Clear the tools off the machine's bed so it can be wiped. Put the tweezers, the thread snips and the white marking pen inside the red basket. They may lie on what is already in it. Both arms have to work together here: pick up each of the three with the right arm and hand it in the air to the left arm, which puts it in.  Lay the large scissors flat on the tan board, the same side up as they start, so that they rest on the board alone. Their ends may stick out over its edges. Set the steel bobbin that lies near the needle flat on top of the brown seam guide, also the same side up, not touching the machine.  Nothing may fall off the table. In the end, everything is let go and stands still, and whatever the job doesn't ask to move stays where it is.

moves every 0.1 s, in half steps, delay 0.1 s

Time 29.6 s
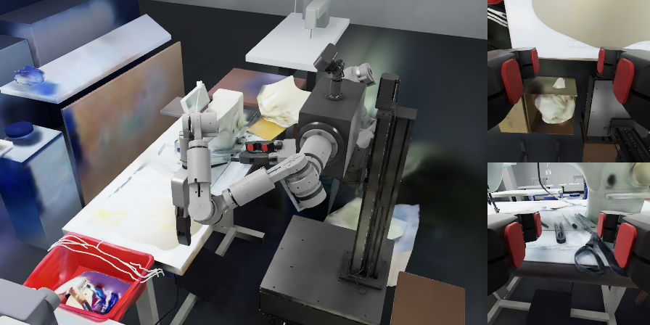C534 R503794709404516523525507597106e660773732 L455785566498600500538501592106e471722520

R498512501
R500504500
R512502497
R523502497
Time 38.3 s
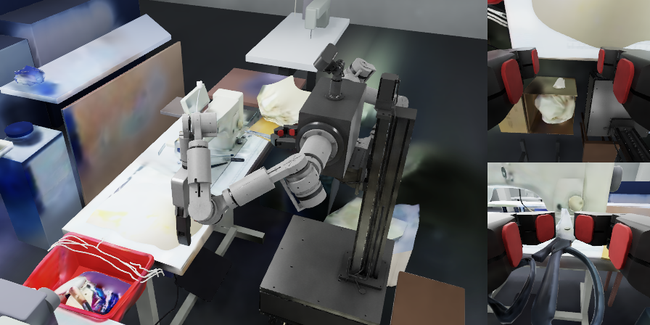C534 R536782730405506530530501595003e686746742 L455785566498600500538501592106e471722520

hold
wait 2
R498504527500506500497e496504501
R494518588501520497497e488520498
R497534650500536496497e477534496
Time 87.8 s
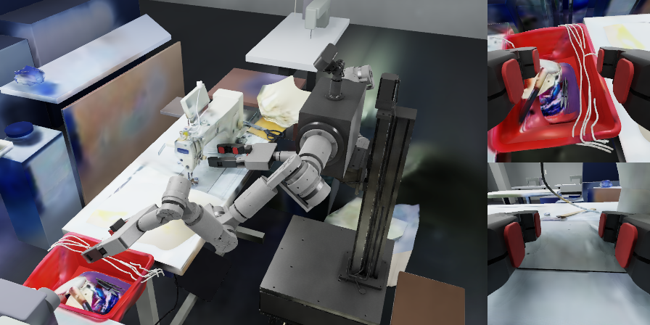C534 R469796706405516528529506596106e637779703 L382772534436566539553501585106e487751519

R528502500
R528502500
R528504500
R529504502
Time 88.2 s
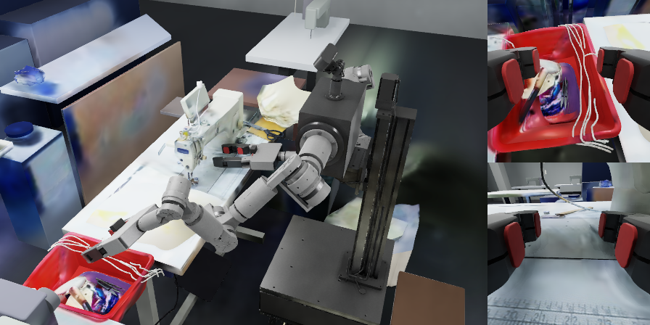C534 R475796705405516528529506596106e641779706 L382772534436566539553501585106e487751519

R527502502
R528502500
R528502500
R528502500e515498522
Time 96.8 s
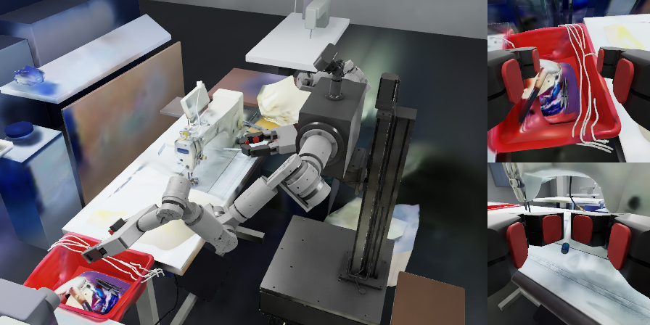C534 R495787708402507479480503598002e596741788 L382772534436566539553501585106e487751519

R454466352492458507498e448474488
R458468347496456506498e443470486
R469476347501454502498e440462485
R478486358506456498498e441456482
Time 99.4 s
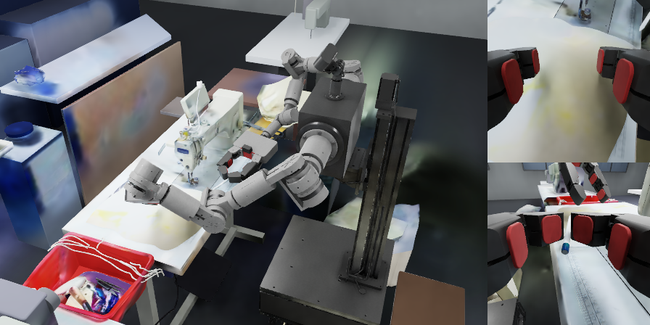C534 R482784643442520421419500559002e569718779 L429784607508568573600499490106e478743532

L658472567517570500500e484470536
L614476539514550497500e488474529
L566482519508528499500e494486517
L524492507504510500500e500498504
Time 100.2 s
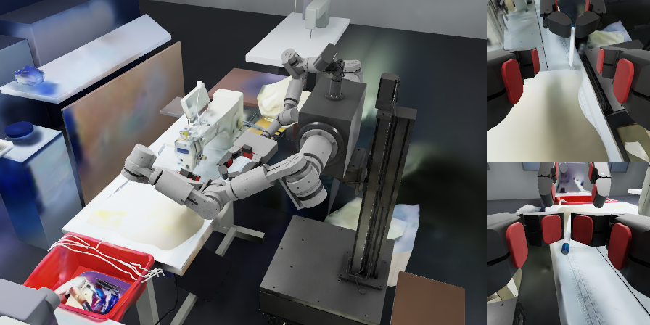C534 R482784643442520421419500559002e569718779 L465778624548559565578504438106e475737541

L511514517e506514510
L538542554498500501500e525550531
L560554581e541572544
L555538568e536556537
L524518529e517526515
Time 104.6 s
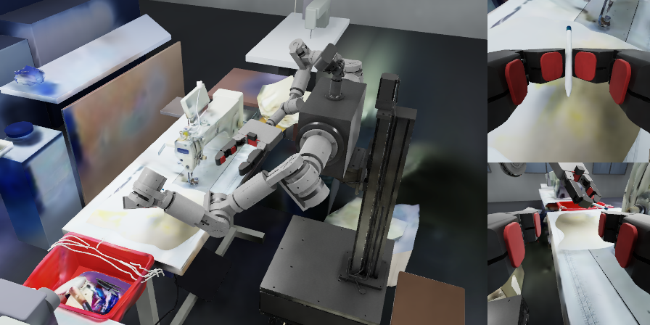C534 R487773652442519421419501559106e578710788 L417786603494565576599498510002e482748531

L308510212496388500499e539538446
L382510291496426500499e526522464
L427498301498438501499e522516470
L429484255500424504499e527520466
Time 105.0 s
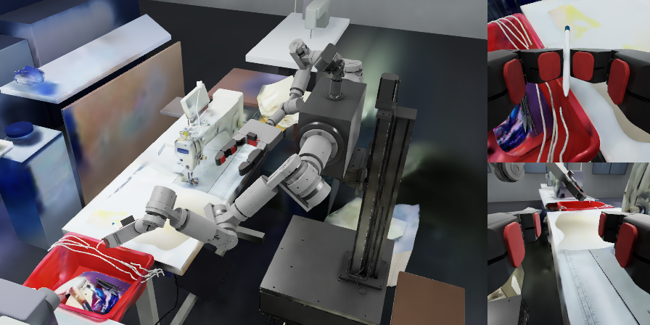C534 R487773652442519421419501559106e578710788 L388787559453567557577499564002e488754523

L455486305500442504499e520514475
L489494429500480500499e506504489
L499500487
hold
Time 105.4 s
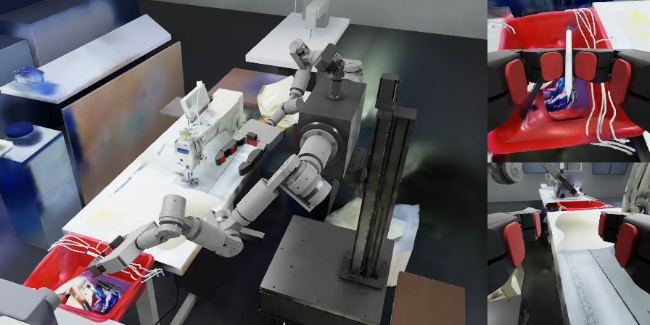C534 R487773652442519421419501559106e578710788 L380784528436566539552501585002e491756518

hold
hold
L496534506e514518507
L491614510501502502499e543550522
L502678506e568570531
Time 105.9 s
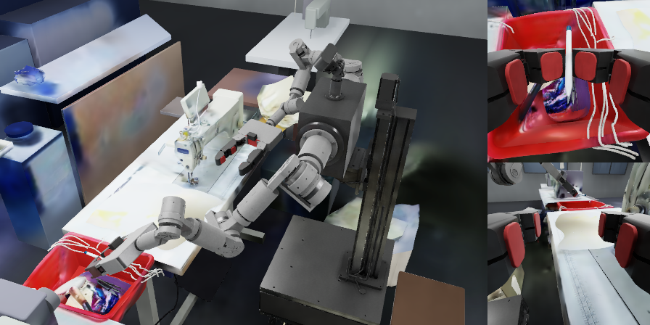C534 R487773652442519421419501559106e578710788 L379790529435565539553501585002e493758519

L512654497499498498499e561556523
L509570496e527524509
L502512499
hold
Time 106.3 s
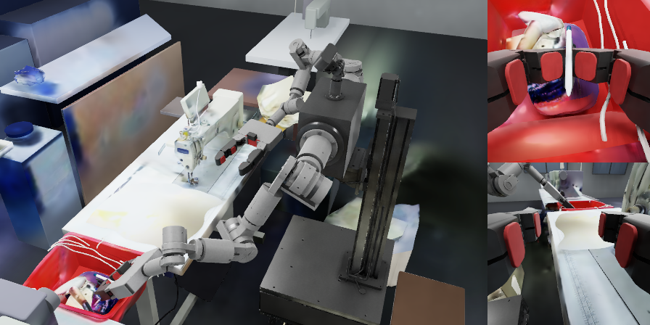C534 R487773652442519421419501559106e578710788 L382815529437567539552500585002e503768524

hold
hold
L500512500
L498524501
L498522501
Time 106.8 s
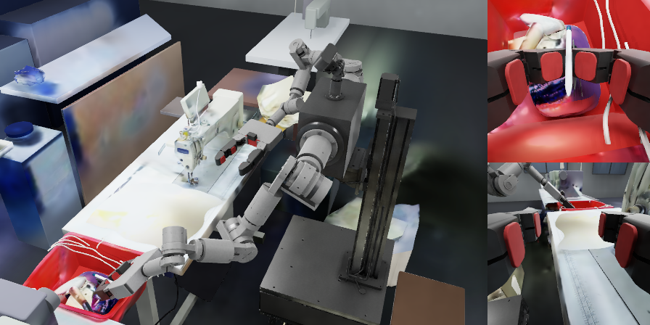C534 R487773652442519421419501559106e578710788 L380815529436566539552501585002e503768524

L500518500
L502518499
L502508499500502500540
L500498500500502500540
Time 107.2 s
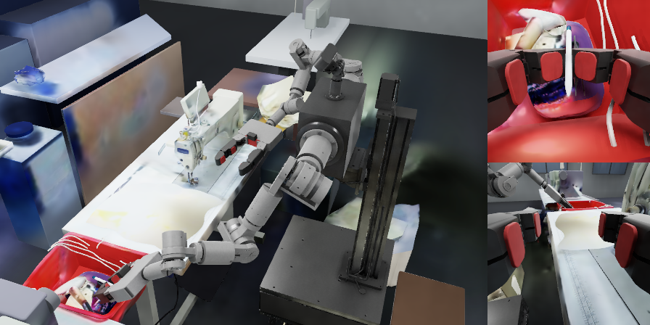C534 R487773652442519421419501559106e578710788 L380819529436566539552500585002e504768524

L501494502498502501540
L501488502498500501514
L500466500500500500507
L500446500
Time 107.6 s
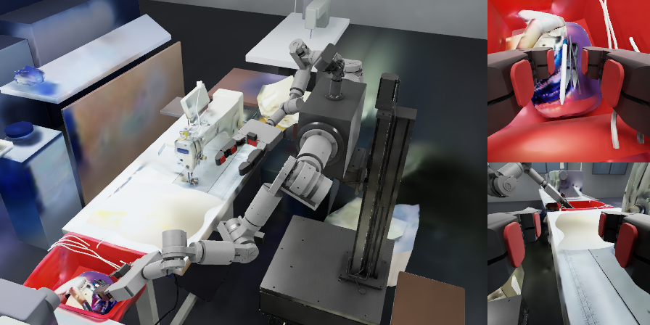C534 R487773652442519421419501559106e578710788 L381817529436566539553500585058e503768523

L500420500500500500507
L502404499500500500511
L500398500500500500516
L500398500500500500520
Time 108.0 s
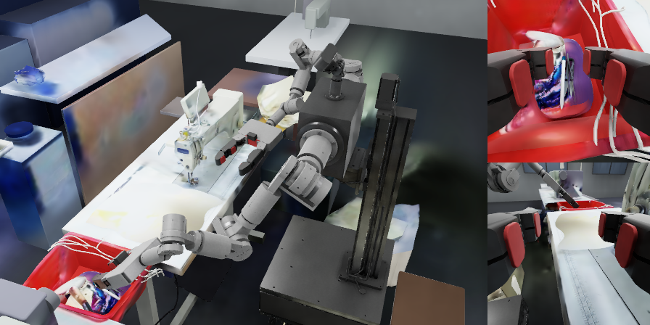C534 R487773652442519421419501559106e578710788 L381800530437566540553500585069e497763521

L500396500500500500519
L500396500500500500515
L500416500500500500513
L499434498500500500508
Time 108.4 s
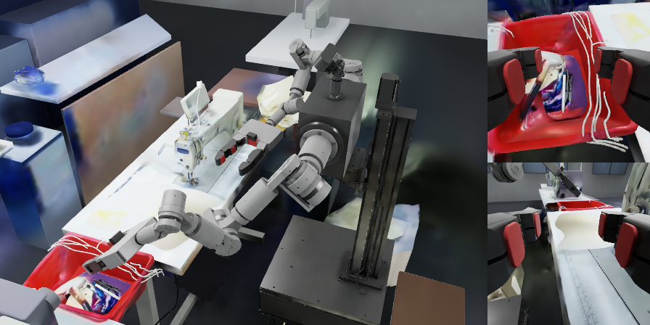C534 R487773652442519421419501559106e578710788 L381779529436566540553501585101e489753518

L500466500
L500490500
hold
hold
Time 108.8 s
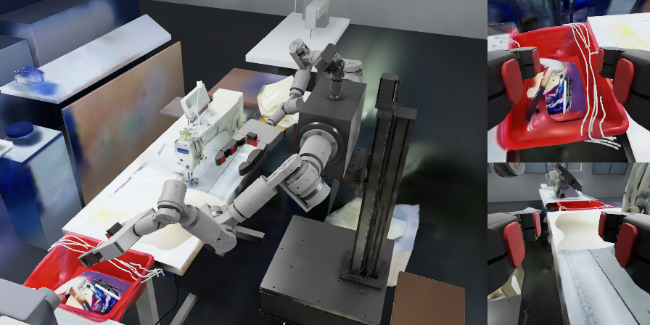C534 R487773652442519421419501559106e578710788 L380772529436566540553501585106e486749516

hold
hold
hold
hold
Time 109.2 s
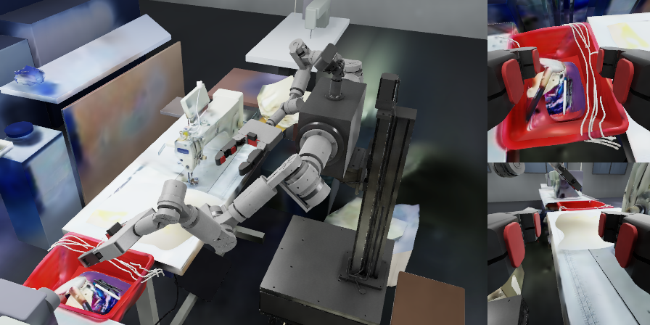C534 R487773652442519421419501559106e578710788 L381772529436566540553501585106e486749516

hold
hold
hold
hold
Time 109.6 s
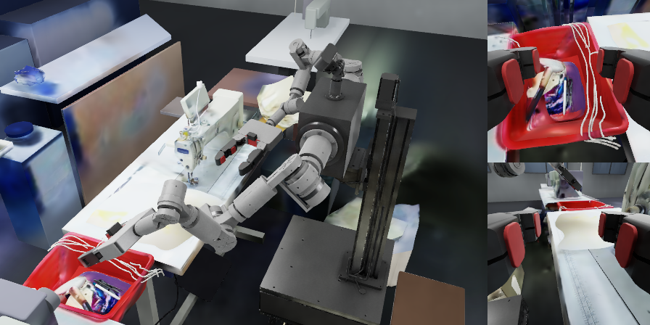C534 R487773652442519421419501559106e578710788 L381772529436566540553501585106e486749516

hold
hold
hold
hold
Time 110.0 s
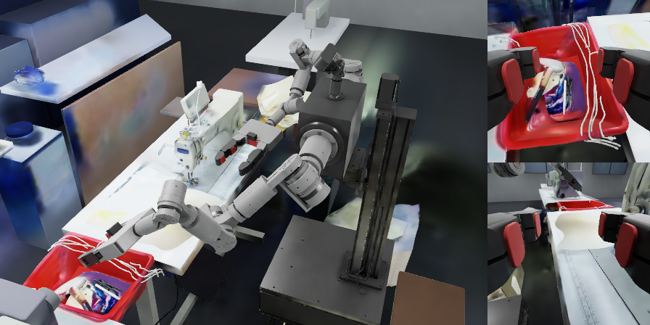C534 R487773652442519421419501559106e578710788 L381772529436566540553501585106e486749516

done
